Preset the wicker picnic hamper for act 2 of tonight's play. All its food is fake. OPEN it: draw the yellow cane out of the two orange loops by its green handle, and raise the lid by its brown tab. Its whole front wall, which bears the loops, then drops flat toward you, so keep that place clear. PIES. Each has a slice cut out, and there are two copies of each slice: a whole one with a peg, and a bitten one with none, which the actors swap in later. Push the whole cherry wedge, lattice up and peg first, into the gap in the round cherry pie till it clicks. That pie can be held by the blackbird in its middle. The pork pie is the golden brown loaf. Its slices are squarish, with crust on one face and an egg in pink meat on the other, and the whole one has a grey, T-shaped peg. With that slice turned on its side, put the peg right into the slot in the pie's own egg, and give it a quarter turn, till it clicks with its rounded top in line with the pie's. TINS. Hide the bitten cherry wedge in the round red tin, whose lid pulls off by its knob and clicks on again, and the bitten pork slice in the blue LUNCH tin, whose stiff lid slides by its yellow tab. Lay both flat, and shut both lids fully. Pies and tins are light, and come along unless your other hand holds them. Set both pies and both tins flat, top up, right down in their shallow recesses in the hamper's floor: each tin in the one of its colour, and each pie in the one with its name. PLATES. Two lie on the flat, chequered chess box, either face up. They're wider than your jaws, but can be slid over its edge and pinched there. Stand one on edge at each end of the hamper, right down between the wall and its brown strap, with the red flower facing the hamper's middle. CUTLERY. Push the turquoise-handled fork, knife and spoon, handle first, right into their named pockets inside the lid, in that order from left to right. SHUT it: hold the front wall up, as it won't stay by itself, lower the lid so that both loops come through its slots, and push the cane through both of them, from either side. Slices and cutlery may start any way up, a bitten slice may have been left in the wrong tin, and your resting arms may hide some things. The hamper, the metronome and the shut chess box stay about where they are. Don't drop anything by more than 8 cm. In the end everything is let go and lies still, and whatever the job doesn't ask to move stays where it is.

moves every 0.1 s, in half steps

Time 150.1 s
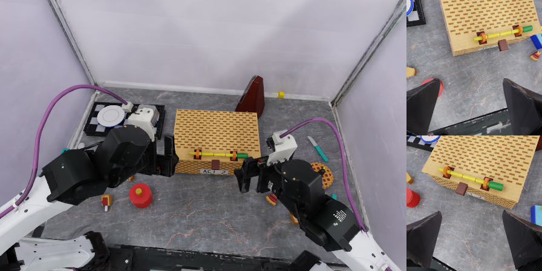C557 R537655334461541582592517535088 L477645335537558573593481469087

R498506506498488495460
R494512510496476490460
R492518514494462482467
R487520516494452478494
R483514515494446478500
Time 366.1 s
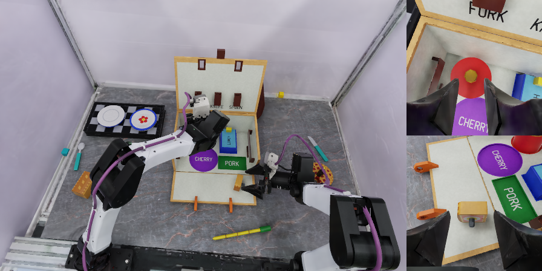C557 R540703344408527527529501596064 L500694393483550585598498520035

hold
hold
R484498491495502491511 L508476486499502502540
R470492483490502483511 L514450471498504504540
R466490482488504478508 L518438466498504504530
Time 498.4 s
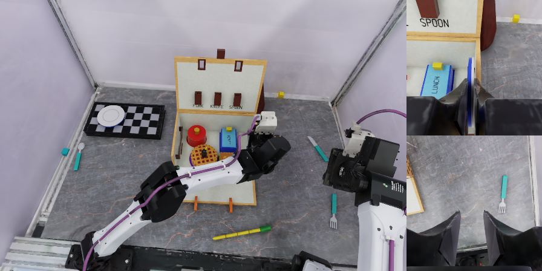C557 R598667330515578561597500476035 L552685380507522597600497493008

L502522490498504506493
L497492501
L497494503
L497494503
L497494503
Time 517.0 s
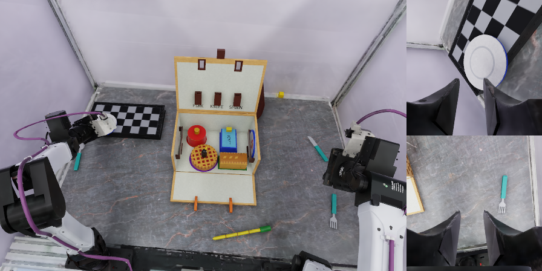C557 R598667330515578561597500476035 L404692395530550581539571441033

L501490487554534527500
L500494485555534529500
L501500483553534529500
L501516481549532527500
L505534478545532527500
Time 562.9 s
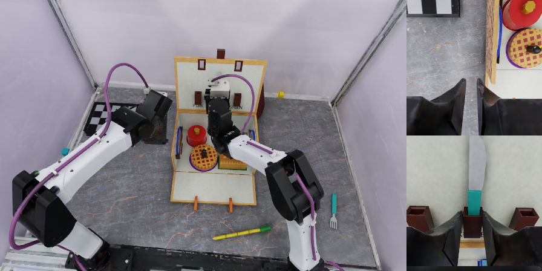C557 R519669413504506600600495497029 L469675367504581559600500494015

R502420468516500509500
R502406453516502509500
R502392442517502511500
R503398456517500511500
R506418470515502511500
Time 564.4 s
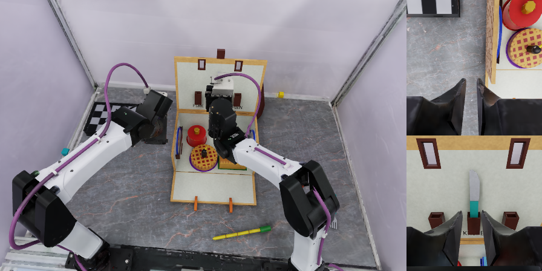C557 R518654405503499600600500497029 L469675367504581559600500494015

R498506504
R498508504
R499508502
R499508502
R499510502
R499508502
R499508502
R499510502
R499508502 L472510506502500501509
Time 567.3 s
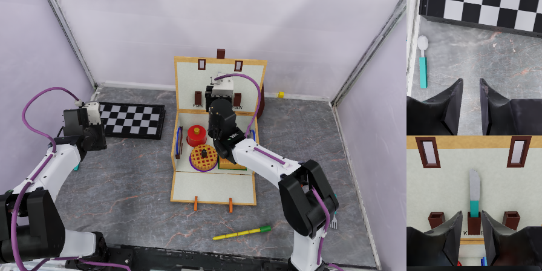C557 R518655405503499600600500497029 L411693375491572569599503510023

L445540501502506501500
L450544501502508501500
L452542502504508502500
L436548502504506502500
L455542499
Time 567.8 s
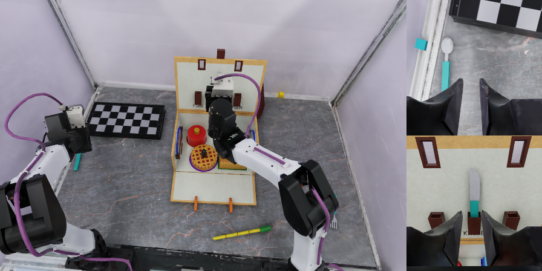C557 R518655405503499600600500497029 L397698376487571569599505513023

L458542498501506498500
L462540497501506498500
L460540497
L459540494501504498500
L472530499503506499500
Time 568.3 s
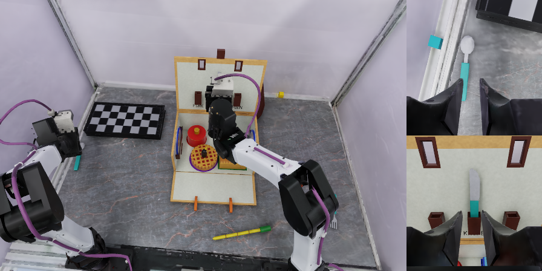C557 R518655405503499600600500497029 L385705375485572568598505517023

L480524502503506499500
L490518502503506499500
L497520503503508499500
L500518506503508499500
L500522506503508499500
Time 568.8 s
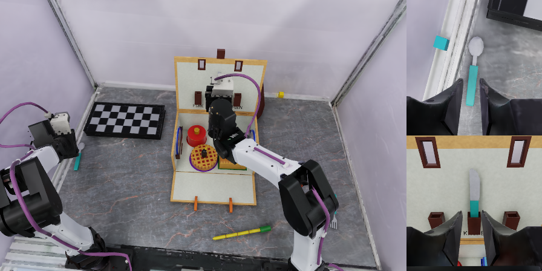C557 R518655405503499600600500497029 L382707375484571568598505518023

L503524503503506497500
L505522504503506497500
L507522503503508497500
L510526502501508498500
L512524498501508498500
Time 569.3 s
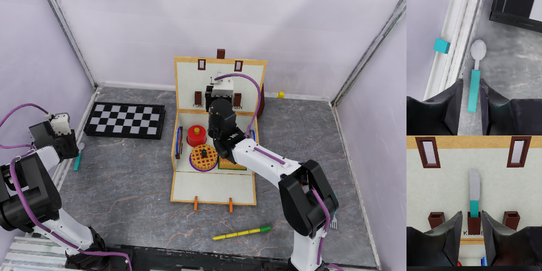C557 R518655405503499600600500497029 L380710377484571569598505518023

L514518497501508498500
L515514495501506498500
L516516494500506496500
L516516492500506496500
L517518490498506495500
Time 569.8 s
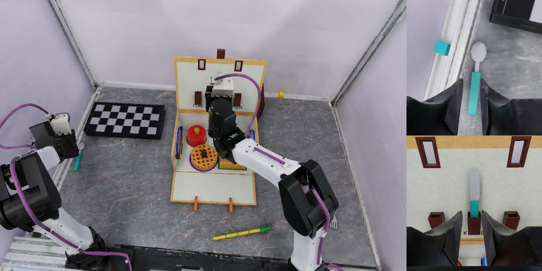C557 R518655405503499600600500497029 L380710377484570570598505517023

L515516491497506497500
L511510494
L505506498
L504504500
hold
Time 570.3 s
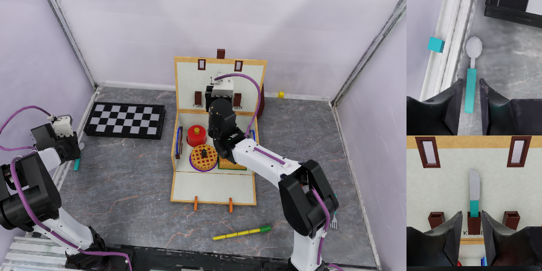C557 R518655405503499600600500497029 L382712376487571569599504515023

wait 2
L499504502
L497508503502500501500
L496516505
L498520506
L498516506
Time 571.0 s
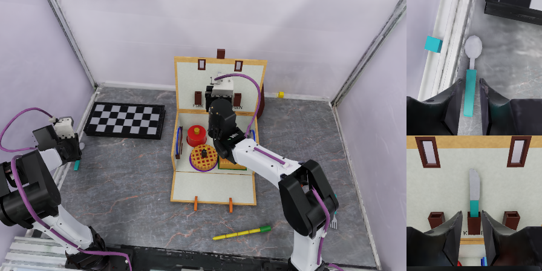C557 R518655405503499600600500497029 L382715376487571569599504515023

L498512506
L499510508
L500512506
L500512504
L498512504
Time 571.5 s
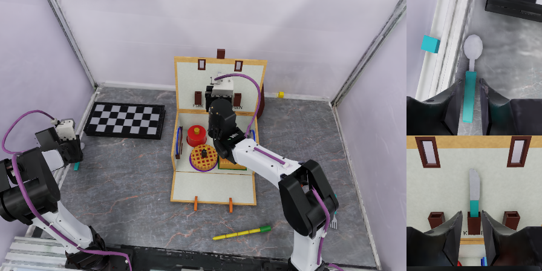C557 R518655405503499600600500497029 L381718376487571569599504515023

L498512506
L498508506
L498506504
hold
hold
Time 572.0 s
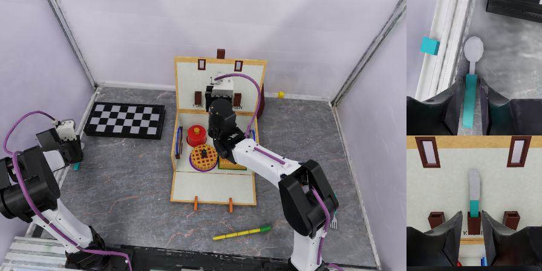C557 R518655405503499600600500497029 L381719377487570570599504515023

hold
hold
L500500500498498499477
L500500500498498499477
L500500500498498499486
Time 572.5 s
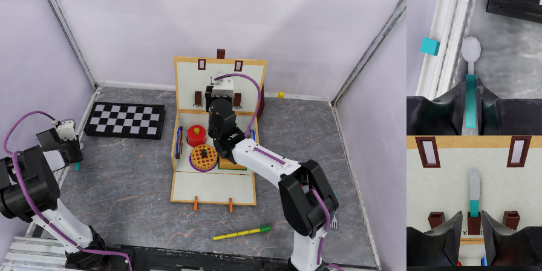C557 R518655405503499600600500497029 L381719377487570570599504515014

L500500500498498499487
L500500500498498499487
L500500500498498499487
L498500499
L498500499
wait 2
R514510476490498498500 L503492497
R530522454478494495500 L507482494
R534524449478494495500 L509482495
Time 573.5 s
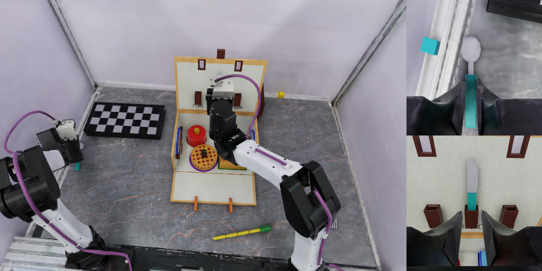C557 R520659403503506600600497497029 L381719377486571569599505515014

R542516435475492498500 L521460496501498498490
R541510428474490500500 L535440499505498498490
R540526419468488498500 L542422504509498499490
R542528415468488498500 L550408516521498502490
R543530418468488498500 L556408521527498503490
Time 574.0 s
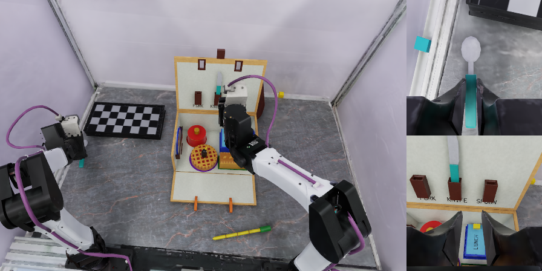C557 R528660391498521598600495503029 L389711378487570570599504515014

R543532418468490500500 L564416522532498502490
R532528438474492500500 L549442512523496501490
R531528435474492500500 L547446511525496502490
R533530431475490498500 L549438518529496503490
R540536419470490499500 L563430520533496503490
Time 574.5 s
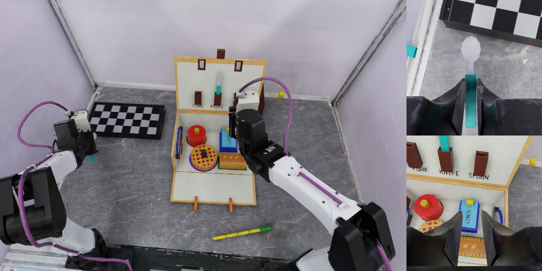C557 R535663380494535593599495509029 L401704379488564576599503514014

R531524435477492499500 L548432520532498502490
R531520435478492500500 L545430523533496503490
R532528433475492498500 L545430521533494503490
R539536421470490499500 L561428521535494504490
R531526435477492499500 L551434519532498502490
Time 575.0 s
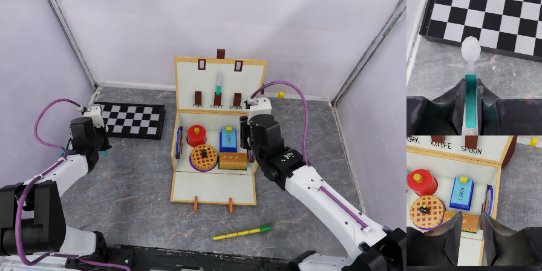C557 R542665369490546588599495513029 L414696382489555583599502512014

R530526432477492499500 L546430519534496501490
R531530431474492500500 L544430518535494499490
R537536420470490499500 L559424520537494500490
R532530433475492498500 L551432517533498499490
R530530432475490498500 L547428517535496499490
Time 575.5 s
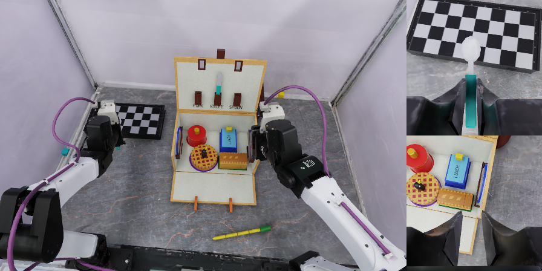C557 R548666359487556582598497517029 L427689385490545589599502510014

R528532432476490496500 L544424518536494497490
R536534424472490495500 L559418520539494499490
R529528436478490495500 L551424517536496497490
R527526440480490496500 L548418520538494496490
R526526442480488496500 L547414524539494495490
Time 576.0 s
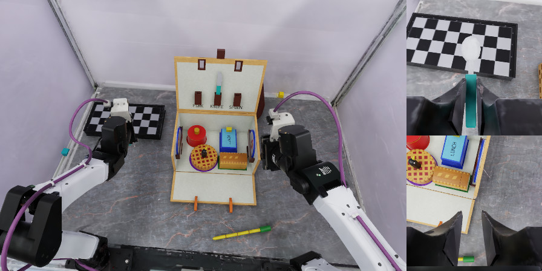C557 R554668349485565575598499520029 L438684386490536593600503509014

R530528439478488495500 L561408525541496495490
R521524448482490497500 L553416524537498494490
R517522453484490496500 L551414528537496494490
R515522459484490496500 L553412529538494492490
R519518458486492496500 L570408529540496493490
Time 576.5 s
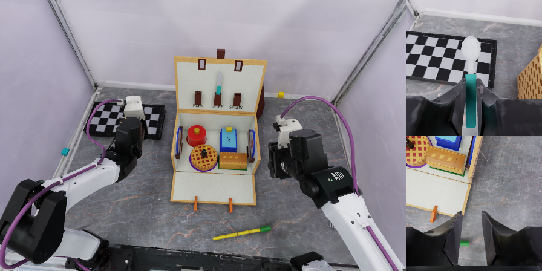C557 R559669342485571569598500522029 L451677388492524597600502507014

R516514466488492497500 L557416526535498493490
R514512467490492498500 L553414524535496493490
R512512470492492499500 L551412523535496493490
R513510469492492499500 L568408524539498495490
R509508473494494498500 L555418519534500497490
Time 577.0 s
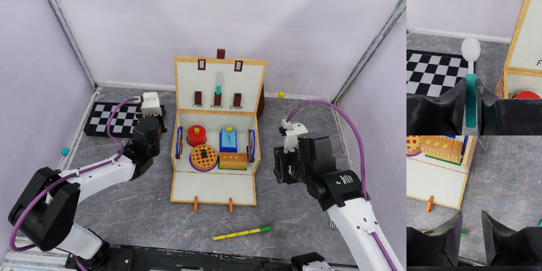C557 R563670338484574565597501523029 L465670391495511599600500505014

R506508474494492498500 L551418517534498497490
R507510477492492499500 L553416518535498495490
R510512476492494499500 L570410520536498496490
R507510479494494500500 L557420515532500496490
R503506482496494498500 L553422513532500496490
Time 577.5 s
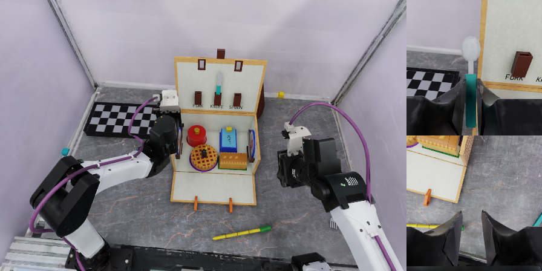C557 R565671335484577562597501524029 L478663394497500600600500503014

R501506481496492498500 L551420513533498494490
R504506480494494498500 L567414515535500495490
R502506484496494498500 L554426510530500495490
R501506487496494498500 L553428509529500497490
R499502491 L552426511530500495490
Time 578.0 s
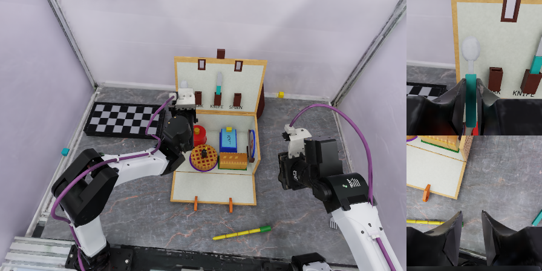C557 R565671334484578561597501525029 L489658396498489599600500502014

R499502493 L568420513534500497490
R499502493 L553432507528502496490
R498500495 L553434503527502498490
R500500496 L552434506529500499490
R500500496 L569426511531500498490
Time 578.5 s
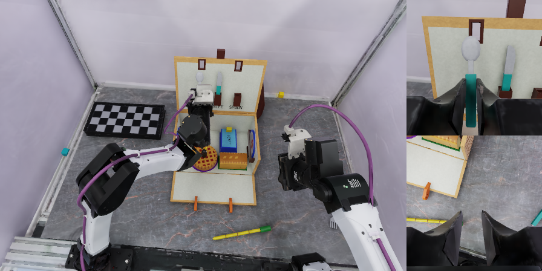C557 R565671333483578560596501527029 L504651400500476597600500500014

L554440505527502498490
L553444503526502500490
L553440503526502500490
L568428509531502498490
L581434508530504501490
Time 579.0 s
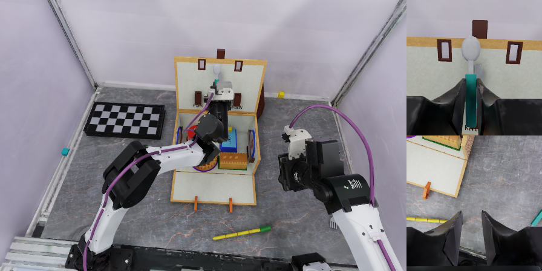C557 R565671333483578560596501527029 L518645403501465594600499499014

L584440507531504504490
L569446505526504504490
L567446506528506505490
L567446506528506505490
L555458519524506504490
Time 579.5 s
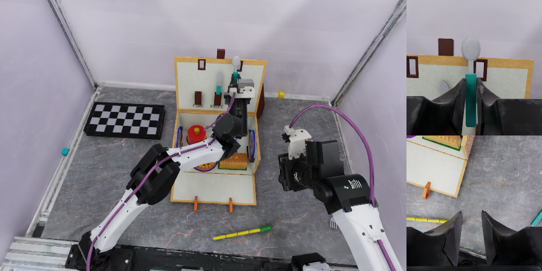C557 R565671333483578560596501527029 L532640406501453588600497497014

L541478528520504504490
L523504533513504510490
L511512535509502510490
L503510529509502510490
L495502524508502508490
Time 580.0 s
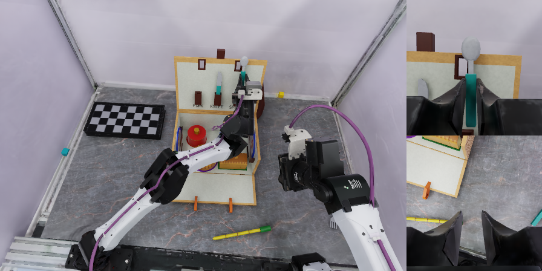C557 R565671333483578560596501527029 L538644410502450587600498496014

L490496520508502506490
L490494513509502504490
L494496510509502504490
L496502509509504504490
L494502508509502504490
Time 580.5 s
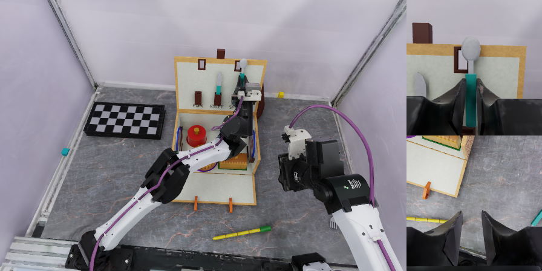C557 R565671333483578560596501527029 L538648412503451587600500496014

L491494507510502502490
L489488506511502500490
L489484506511502500490
L489484506511502500490
L489484506510502502490
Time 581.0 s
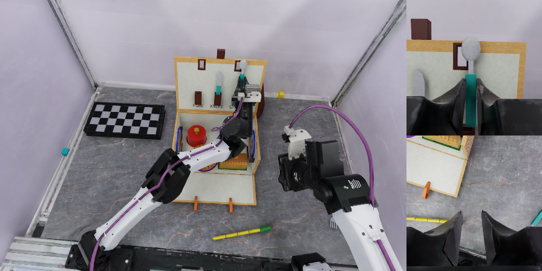C557 R565671332483578560596501527029 L538649412503451587600499496014

L489482506510502502490
L489482506510502502490
L491484507508502501490
L494490504506502502490
L498494499
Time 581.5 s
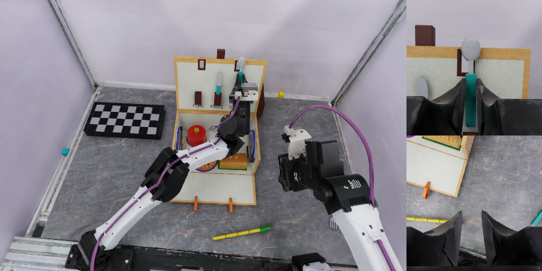C557 R565671332483578560596501527030 L536647413504447585600499495014

L502498496
L503498497
L502490496
L500488496
L499488497
L499488497
L499488497
L499488497
L500492494
L501494492
L501498492
L499500491
L501500492
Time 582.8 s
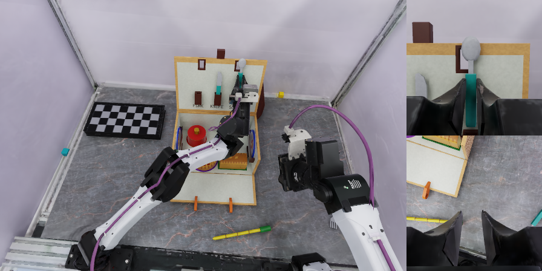C557 R565671332483578560596501527030 L536649413505448585600502495014

L502500490
L501498492
L501496492
L501496492
L501498492
L501498492
L501498492
